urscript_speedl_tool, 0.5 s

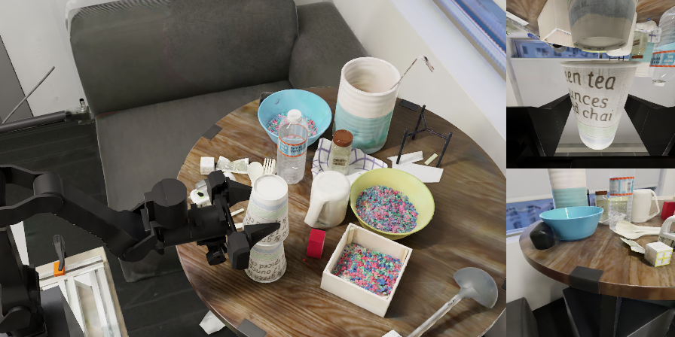R 25 805 599, 95 7 29, -29 2 96, 72. Camera 989, 0 76 66, 100 0 0

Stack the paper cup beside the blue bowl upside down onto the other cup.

speedl(in_tool([0.118, 0.001, 0.009, 0.00, 0.00, 0.00]), a=5)
rq_move(50)
